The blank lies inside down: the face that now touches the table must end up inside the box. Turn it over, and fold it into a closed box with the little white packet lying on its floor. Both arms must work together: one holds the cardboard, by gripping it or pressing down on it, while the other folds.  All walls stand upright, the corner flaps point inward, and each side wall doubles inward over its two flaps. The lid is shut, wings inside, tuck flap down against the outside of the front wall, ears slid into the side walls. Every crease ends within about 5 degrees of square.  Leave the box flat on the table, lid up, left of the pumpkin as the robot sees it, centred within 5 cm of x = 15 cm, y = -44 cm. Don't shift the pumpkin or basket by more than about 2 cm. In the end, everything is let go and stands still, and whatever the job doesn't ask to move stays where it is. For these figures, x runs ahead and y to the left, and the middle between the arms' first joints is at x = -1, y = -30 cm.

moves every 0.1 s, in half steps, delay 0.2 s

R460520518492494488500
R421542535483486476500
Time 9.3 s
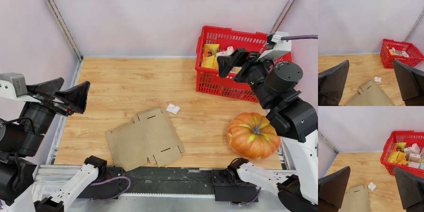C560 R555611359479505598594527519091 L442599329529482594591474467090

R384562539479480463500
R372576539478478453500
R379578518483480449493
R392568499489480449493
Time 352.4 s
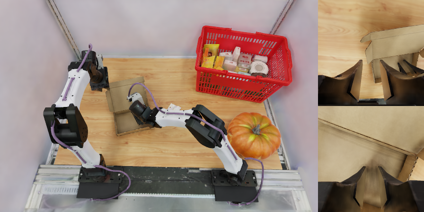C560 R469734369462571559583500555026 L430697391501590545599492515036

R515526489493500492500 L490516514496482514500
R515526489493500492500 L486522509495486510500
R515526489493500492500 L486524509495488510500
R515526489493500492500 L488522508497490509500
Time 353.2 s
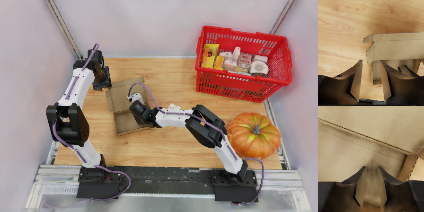C560 R469734369462571559583500555026 L430698392491590543597499523036

R515526489493500492500 L499496504
R515526489493500492500 L499492504
R515526489493500492500 L502492506
R515526489493500492500 L502492506
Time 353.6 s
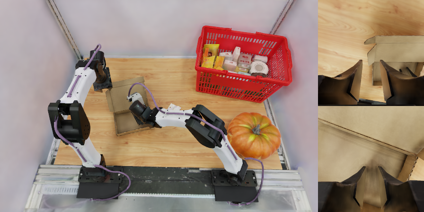C560 R469734369462571559583500555026 L429700392488591541597501525036

R515526489493500492500 L501492504
R515526489493500492500 L501496502
R515526489493500492500 L502498499
R515526489493500492500
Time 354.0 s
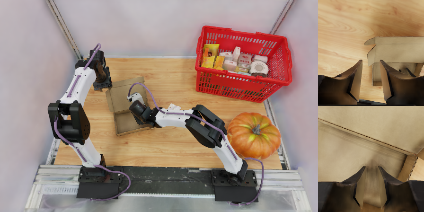C560 R469734369462571559583500555026 L429699392488590542597501525036

R515526489493500492500
R515526489493500492500
R515526489493500492500 L508500497504520488491
R515526489493500492500 L515502495507540477491
R515526489493500492500 L501502491510552467481
R515526489493500492500 L484506484511556463487
R515526489493500492500 L469512489511554463483
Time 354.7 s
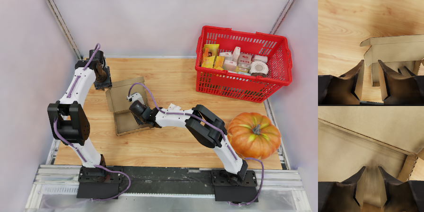C560 R469734369462571559583500555026 L431699393500589545599493514024

R515526489493500492500 L468516492512556460491
R515526489493500492500 L479526501511558458488
R515526489491500492500 L484540510508558455495
R515526489493500492500 L493552523506556454500
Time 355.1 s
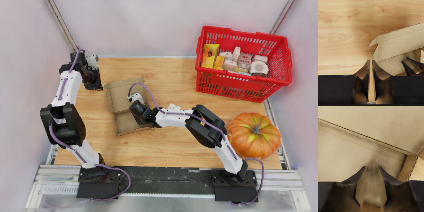C560 R469734369462571559583500555026 L423699392523584549597477494001

R515526489493500492500 L502546531507554453500
R515526489493500492500 L510538535507546459500
R515526489493500492500 L515530537509538463500
R515526489493500492500 L525522525505528471500
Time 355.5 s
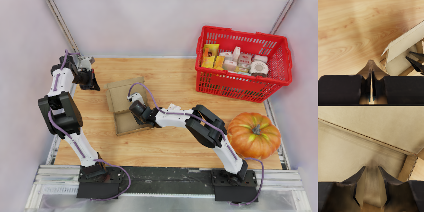C560 R469734369462571559583500555026 L419707399546578543589462474000

R515526489493500492500 L535516509500520475500
R515526489493500492500 L535504490498510482500
R515526489493500492500 L531496485497506486500
R515526489493500492500 L525494485495498491500
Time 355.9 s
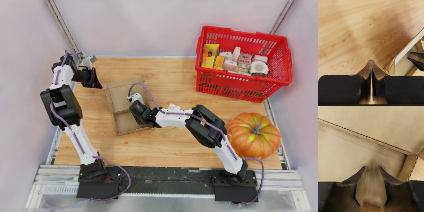C560 R469734369462571559583500555026 L420710404555573541583456465000

R515526489493500492500 L522492484492492496500
R515526489493500492500 L519492481491482505500
R515526489493500492500 L511488477491472511500
R515526489493500492500 L507486477490466520500
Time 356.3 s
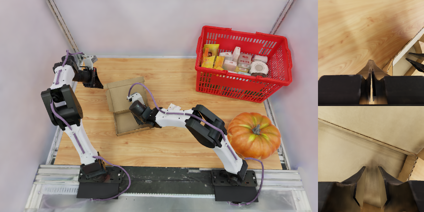C560 R469734369462571559583500555026 L422710404554574541584456468000

R515526489493500492500 L504486480491462524500
R515526489493500492500 L501492483490458527500
R515526489493500492500 L499502479488456527500
R515526489493500492500 L495506480486456528500
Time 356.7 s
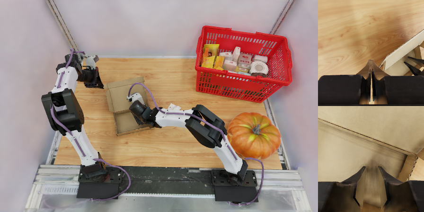C560 R469734369462571559583500555026 L424707401539580546592466481000

R515526489493500492500 L494506481486456528500
R515526489493500492500 L501504483491464522500
R515526489493500492500 L507502483492472520500
R515526489493500492500 L505504484494482513500
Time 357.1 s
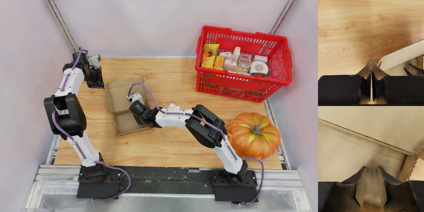C560 R469734369462571559583500555026 L425706400519586547598479498000

R515526489493500492500 L500504487496488508500
R515526489493500492500 L494506487497490503500
R515526489493500492500 L494506487496492501500
R515526489491500492500 L496504487
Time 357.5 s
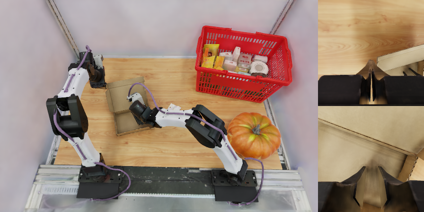C560 R469734369462571559583500555026 L426706400512587547599485504000

R515526489491500492500 L497504486
R515526489493500492500 L498504488
R515526489493500492500 L499504490
R515526489493500492500 L498502494
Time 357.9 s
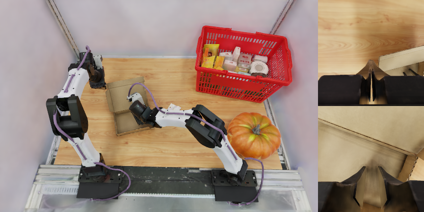C560 R469734369462571559583500555026 L426707399510588547599485506000

R515526489493500492500 L499502496
R515526489493500492500
R515526489491500492500
R515526489493500492500
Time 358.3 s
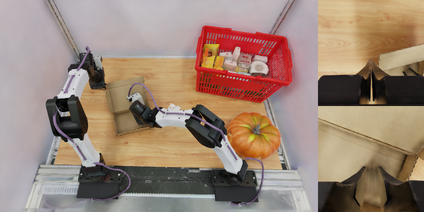C560 R469734369462571559583500555026 L426707399510588546599485507000

R515526489493500492500
R515526489493500492500
R515526489491500492500 L500502500499502498514
R515526489493500492500 L500502500499502498513
R515526489493500492500 L502502499500502500513
R515526489493500492500
R515526489493500492500
R515526489493500492500
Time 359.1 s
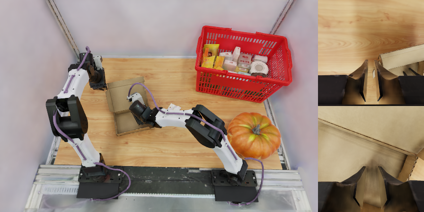C560 R469734369462571559583500555026 L426707399510588546599485507013

R515526489493500492500
R515526489493500492500
R515526489493500492500
R515526489491500492500
R515526489491500492500
R515526489493500492500
R515526489493500492500
R515526489493500492500
R515526489493500492500
R515526489493500492500
R515526489491500492500
R515526489491500492500
R515526489493500492500
R515526489493500492500
R515526489493500492500 L490488482497490503500
R515526489493500492500 L482478464492482509500
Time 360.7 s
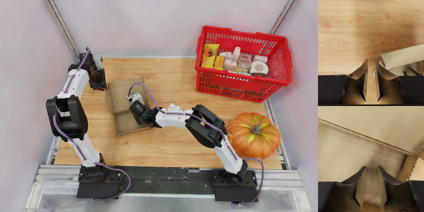C560 R469734369462571559583500555026 L426707398511588546599485506013

R515526489493500492500 L484466453492474515500
R515526489493500492500 L487460449492468520500
R515526489493500492500 L504470461492468522517
R515526489491500492500 L522482471490470520517
R515526489493500492500 L530498488491476518517
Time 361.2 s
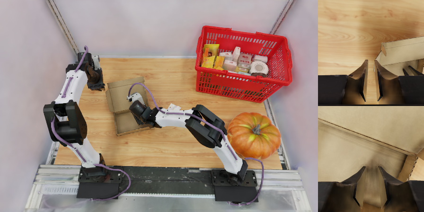C560 R469734369462571559583500555026 L425700393501588547598491515017

R515526489493500492500 L528502501492482515505
R515526489493500492500 L511502513498484511500
R515526489491500492500 L497504522499486509500
R515526489493500492500 L489514529498488507500
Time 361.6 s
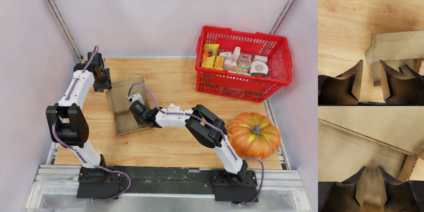C560 R469734369461571559583500555026 L431700392494589545598497519033

R515526489493500492500 L486522532498490507500
R515526489493500492500 L486522534500490506500
R515526489491500492500 L486516532502490506500
R515526489493500492500 L486510532502490506500
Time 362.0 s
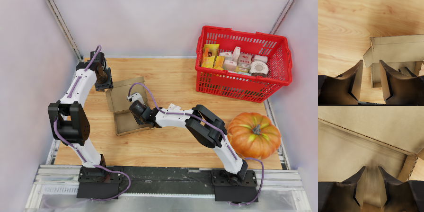C560 R469734369461571559583500555026 L431702393493590543598498520033

R515526489493500492500 L484510533502490506500
R515526489493500492500 L484512535502490506500
R515526489491500492500 L486514532502490506500
R515526489493500492500 L487512530502492506495
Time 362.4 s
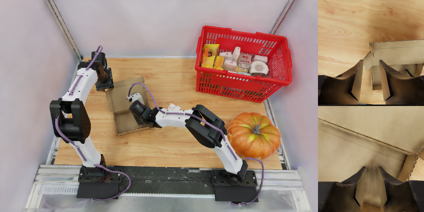C560 R469734369461571559583500555026 L431704395493590542598498520033

R515526489493500492500 L486508528502492506495
R515526489493500492500 L486502526504492505500
R515526489491500492500 L486500526504492505500
R515526489493500492500 L487500523504492505500
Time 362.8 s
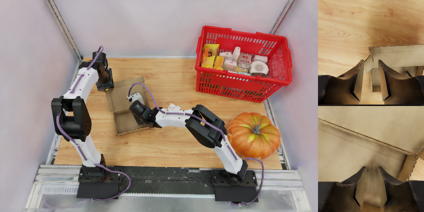C560 R469734369461571559583500555026 L431706396493591542598498520029

R515526489493500492500 L486500522504492505500
R515526489493500492500 L486500522502492506500
R515526489491500492500 L486500522502492506500
R515526489491500492500 L487502517501492504500
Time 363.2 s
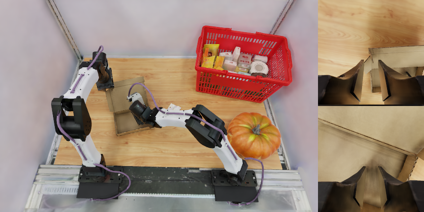C560 R469734369461571559583500555026 L431706397493590542598499520029

R515526489493500492500 L490502508501492504500
R515526489493500492500 L492500503
R515526489493500492500 L496498501
R515526489491500492500
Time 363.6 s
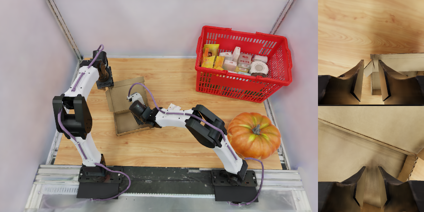C560 R469734369461571559583500555026 L429706399489590543597501523029

R515526489493500492500
R515526489493500492500
R515526489493500492500
R515526489493500492500
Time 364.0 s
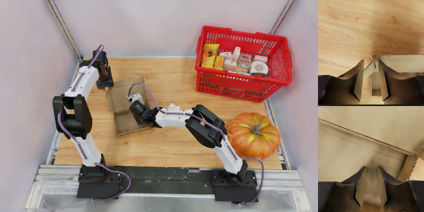C560 R469734369461571559583500555026 L429706399488590543597501525029

R515526489491500492500 L502500499499502498495
R515526489491500492500 L502500499499502498495
R515526489493500492500 L502500499499502498493
R515526489493500492500 L502500499499502498493
R515526489493500492500 L502500499499502498494
R515526489491500492500
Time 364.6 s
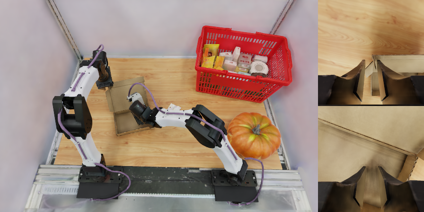C560 R469734369461571559583500555026 L429706399488590543597501525021

R515526489491500492500
R515526489493500492500
R515526489493500492500
R515526489493500492500 L502500499500502500495
R515526489491500492500 L499500498500502500495
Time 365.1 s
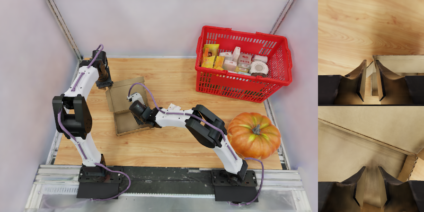C560 R469734369461571559583500555026 L429706399489590543597500525019

R515526489491500492500 L499500498500500500495
R515526489493500492500
R515526489493500492500
R515526489493500492500
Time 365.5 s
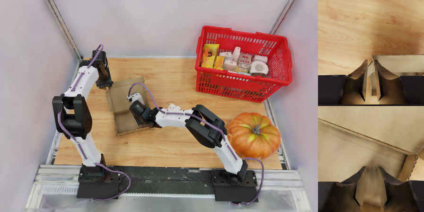C560 R469734369461571559583500555026 L429706399489590543597500525014

R515526489491500492500 L500500500501500502495
R515526489493500492500 L500500500501500502495
R515526489493500492500
R515526489493500492500
R515526489491500492500
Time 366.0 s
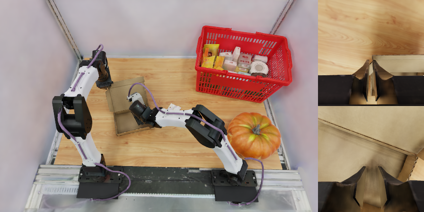C560 R469734369461571559583500555026 L429706399489590543597500525007

R515526489493500492500
R515526489493500492500
R515526489491500492500
R515526489493500492500
R515526489493500492500
R515526489491500492500
R515526489493500492500 L499502496498500501495
R515526489493500492500 L499502496498500501495
R515526489493500492500
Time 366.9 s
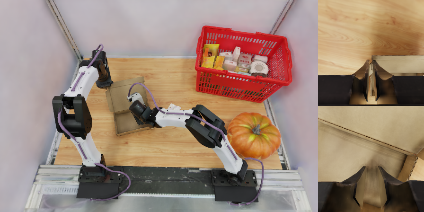C560 R469734369461571559583500555026 L429706399489589543597500525004

R515526489493500492500
R515526489491500492500
R515526489491500492500
R515526489493500492500
R515526489493500492500
R515526489493500492500
R515526489491500492500
R515526489491500492500
R515526489493500492500
R515526489493500492500
R515526489491500492500
R515526489491500492500
R515526489493500492500
R515526489493500492500
R515526489493500492500
R515526489491500492500
R515526489491500492500 L499502498498500501516
R515526489493500492500 L499502498498500501516
R515526489493500492500 L499500498500500500514
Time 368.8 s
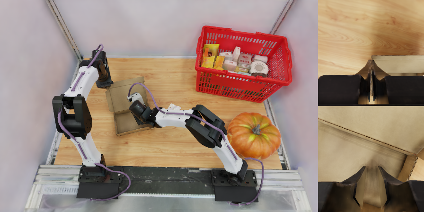C560 R469734369461571559583500555026 L429706399489590543597500524002

R515526489491500492500
R515526489491500492500 L502498506
R515526489493500492500 L502498506
R515526489493500492500 L502498506
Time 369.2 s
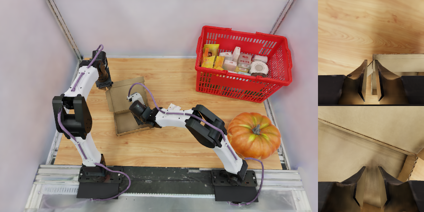C560 R469734369461571559583500555026 L429706398489590542597501525016

R515526489491500492500 L499498504
R515526489491500492500 L499498504
R515526489493500492500 L500498506
R515526489493500492500 L502496506
R515526489493500492500 L502496506
R515526489491500492500 L501496504
R515526489493500492500
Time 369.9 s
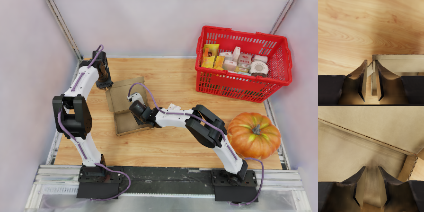C560 R469734369461571559583500555026 L429706399489590543597501524016

R515526489493500492500
R515526489491500492500
R515526489491500492500
R515526489491500492500
R515526489493500492500
R515526489493500492500
R515526489493500492500 L504486482497500499500
R515526489491500492500 L507476466
R515526489491500492500 L523466456498508494500
R515526489493500492500 L536462450500516487500
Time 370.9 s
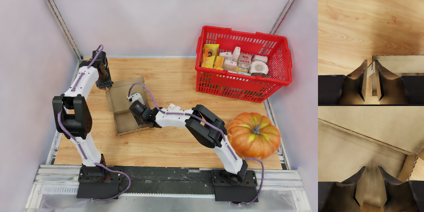C560 R469734369461571559583500555026 L429705399489589543597500524016

R515526489493500492500 L533476447503528478511
R515526489491500492500 L528496444502538470511
R515526489491500492500 L514526434503540465512
R515526489491500492500 L500542437506540462505
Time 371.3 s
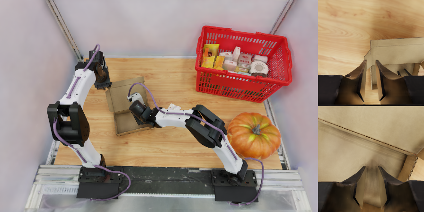C560 R469734369461571559583500555027 L432700391498589546599494516026

R515526489493500492500 L499540454506532468500
R514526487493500492500 L502536474510530467500
R515526489493500492500 L502532493514528466500
R515526489491500492500 L505544509512526466500
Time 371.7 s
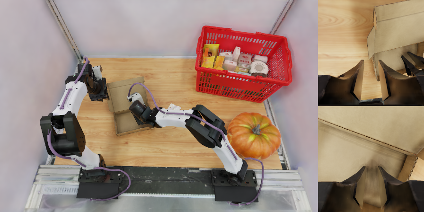C560 R469734369461571559583500555027 L429706381517588545598479505030

R515526489491500492500 L508548518509520470500
R515526489493500492500 L517536526507518477500
R515526489493500492500 L525540525500514481500
R515526489491500492500 L529540518497510484500
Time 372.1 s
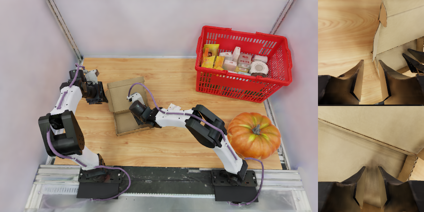C560 R469734369461571559583500555027 L427712382530583548595468496030

R515526489491500492500 L528534514496508487500
R515526489493500492500 L523528511494500494500
R515526489493500492500 L521524506491494499500
R515526489493500492500 L522518501488484508500
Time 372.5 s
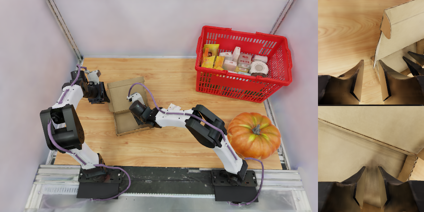C560 R469734369461571559583500555027 L428715384533582547594465494030

R515526489491500492500 L516518497486474520500
R515526489491500492500 L510516492482464529494
R515526489493500492500 L506510492484460535494
R515526489493500492500 L500504494488458538490
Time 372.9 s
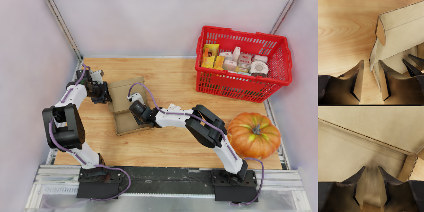C560 R469734369461571559583500555027 L431717385525586545596472500029

R515526489491500492500 L498502494488458538494
R515526489491500492500 L497502499490464533491
R515526489491500492500 L501498504493470528494
R515526489493500492500 L498498507494478519500
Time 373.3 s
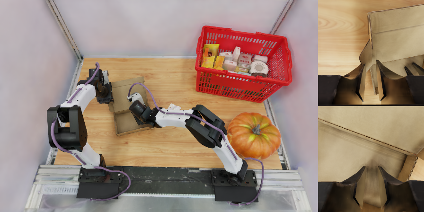C560 R469734369461571559583500555027 L433718384503590543598490514019

R515526489493500492500 L498502507494482513500
R515526489491500492500 L496510506492486509500
R515526489491500492500 L496512501492488507500
R515526489493500492500 L501510502493492504500
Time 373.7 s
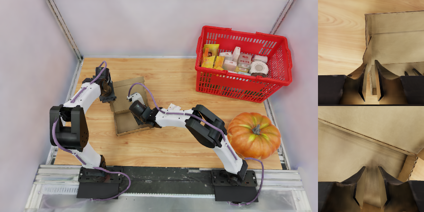C560 R469734369461571559583500555027 L433716385493590543598498521015

R515526489493500492500 L503508501492494503500
R515526489491500492500 L503506503494494502500
R515526489491500492500 L503506503494494502500
R515526489493500492500 L503506501494496502500
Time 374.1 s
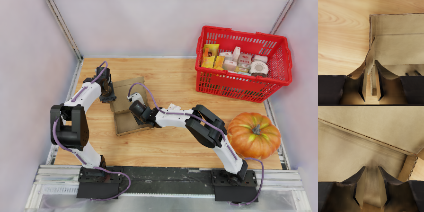C560 R469734369461571559583500555027 L433717385491590542597499523015

R515526489493500492500 L501506497
R515526489491500492500
R515526489491500492500
R515526489493500492500
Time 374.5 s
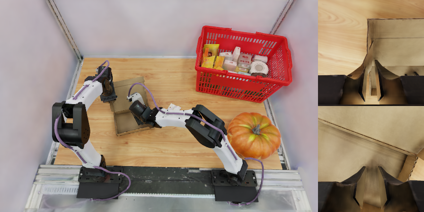C560 R469734369461571559583500555027 L433718385489591539597501525015

R515526489493500492500
R515526489491500492500
R515526489491500492500
R515526489491500492500
R515526489493500492500
R515526489491500492500 L502498499503504497500
R515526489491500492500 L504496499504506494500
R515526489493500492500 L504496499503506495495
R515526489493500492500 L506494498503506495495
R515526489491500492500 L504494499503504495500
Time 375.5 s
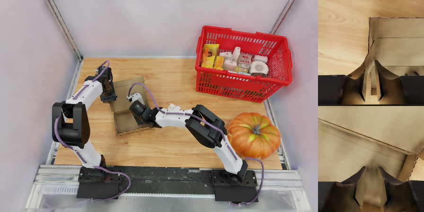C560 R469734369461571559583500555027 L433718385489591539597501525014

R515526489491500492500 L504494499503504495500
R515526489493500492500 L504494499503504495500
R515526489493500492500 L504494499503504495500
R515526489491500492500 L501494497
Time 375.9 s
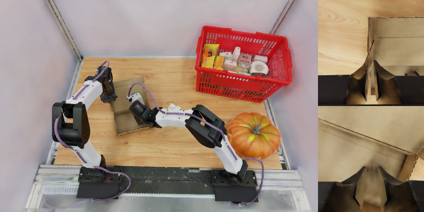C560 R469734369461571559583500555027 L433718385490591539597500524010

R515526489491500492500 L499494498
R515526489491500492500 L499496498
R515526489493500492500
R515526489493500492500 L497504499
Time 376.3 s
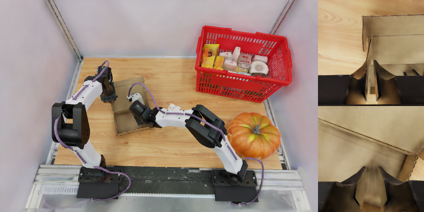C560 R469734369461571559583500555027 L434717385493591540598498522010

R515526489491500492500 L497506497
R515526489491500492500 L497506497
R515526489491500492500 L497504499
R515526489493500492500 L496504499
